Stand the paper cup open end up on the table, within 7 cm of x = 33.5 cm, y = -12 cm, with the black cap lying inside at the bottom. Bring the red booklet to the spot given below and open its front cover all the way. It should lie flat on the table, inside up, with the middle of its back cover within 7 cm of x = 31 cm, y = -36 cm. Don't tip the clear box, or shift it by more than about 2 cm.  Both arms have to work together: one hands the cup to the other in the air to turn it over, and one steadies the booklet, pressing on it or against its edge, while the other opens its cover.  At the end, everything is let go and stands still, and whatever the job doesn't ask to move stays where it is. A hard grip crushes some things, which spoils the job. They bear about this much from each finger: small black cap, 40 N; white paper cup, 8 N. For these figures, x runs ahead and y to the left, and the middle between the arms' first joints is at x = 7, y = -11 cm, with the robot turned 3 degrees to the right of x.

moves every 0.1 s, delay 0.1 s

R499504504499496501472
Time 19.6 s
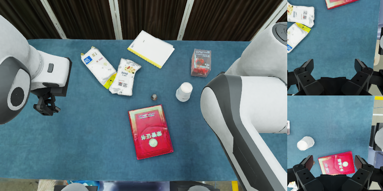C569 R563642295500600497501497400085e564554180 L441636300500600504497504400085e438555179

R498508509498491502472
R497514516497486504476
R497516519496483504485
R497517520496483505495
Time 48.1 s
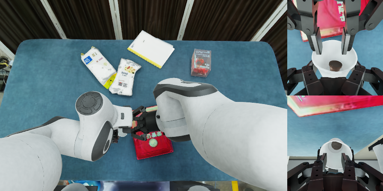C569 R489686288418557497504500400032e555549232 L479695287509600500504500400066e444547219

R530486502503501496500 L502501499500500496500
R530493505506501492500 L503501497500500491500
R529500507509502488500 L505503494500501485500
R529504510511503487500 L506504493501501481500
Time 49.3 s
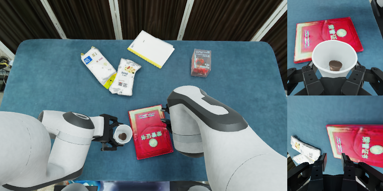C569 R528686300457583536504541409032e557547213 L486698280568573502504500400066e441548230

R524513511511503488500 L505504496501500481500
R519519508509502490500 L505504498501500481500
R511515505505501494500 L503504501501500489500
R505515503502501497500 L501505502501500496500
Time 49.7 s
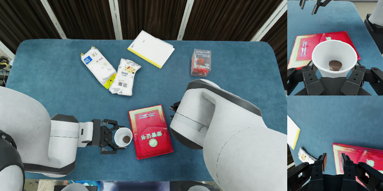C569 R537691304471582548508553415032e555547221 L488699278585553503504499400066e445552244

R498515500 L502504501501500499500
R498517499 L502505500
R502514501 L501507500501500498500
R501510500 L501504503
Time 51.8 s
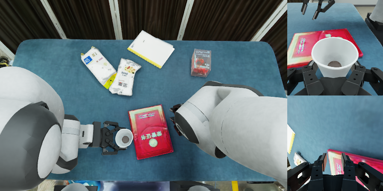C569 R538699305472582549508553416032e558549234 L488705278587550503504500400066e451558256

R500500500500500500519 L500498500500500499519
R500500500500500500515 L494494499500500500516
R500500500500500500507 L487490499500500500508
L479482499
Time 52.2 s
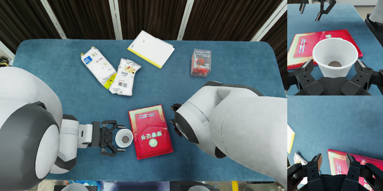C569 R538699305472582549508553416050e558549234 L487704278587549503504501400085e449557254

L475478499
L481476502501506501500
L489476505503511501500
L497477509504515501500
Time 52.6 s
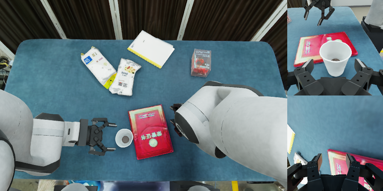C569 R538699305472582549508553416050e558549234 L479695279587549500498503400085e440551244

L500478510505517500500
L505483510505518500500
L506488511504517501500
L506495506504517501500
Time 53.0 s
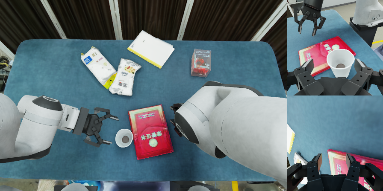C569 R538699305472582549508553416050e558549234 L479686283585550483474512404085e438550238

L504499504505517501500
L503501503506517500500
L504501504505517501500
L504501504505518501500
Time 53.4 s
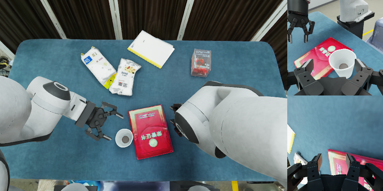C569 R538699305472582549508553416050e558549234 L481685285578553467451519415085e441551242

L504502505505518501500
L505503505505517500500
L505504505505517500500
L505504504506517501500
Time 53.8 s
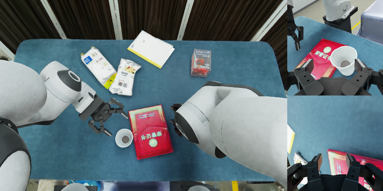C569 R538699305472582549508553416050e558549234 L484686287567557453430526433085e446553246

L505503504506517501500
L505503505506517501500
L505504505505517501500
L505504505505517501500
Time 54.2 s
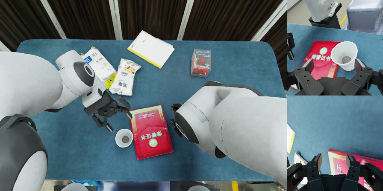C569 R538699305472582549508553416050e558549234 L486687289553563443416530456085e450554249

L505504505505517500500
L505504505505517501500
L505504505505517501500
L506504505506518501500
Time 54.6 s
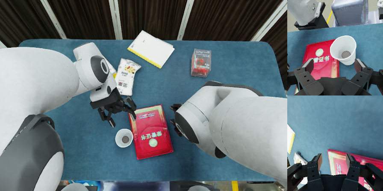C569 R538699305472582549508553416050e558549234 L488688291537568437407533481085e454556251

L505504505506517501500
L504505505506517501500
L504506504506517501500
L506510505506517501500e505504505
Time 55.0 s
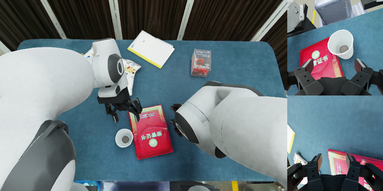C569 R538699305472582549508553416050e558549234 L490690292520574436406533509085e458557251

L508514505506517501500e507506507
L507515505504512500500
L504514502502507500500
L502511501502505500500
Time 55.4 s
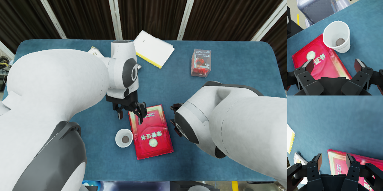C569 R538699305472582549508553416050e558549234 L493695294506579439410531531085e461559253

L503509501502504501500
L504507500501503501500
L503508501501503501500
L502508502501503500500
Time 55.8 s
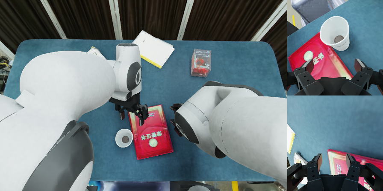C569 R538699305472582549508553416050e558549234 L494698294503580440412530536085e463560255

L503508501501503500500e498503506
L502506500e496502506
L500503501
hold
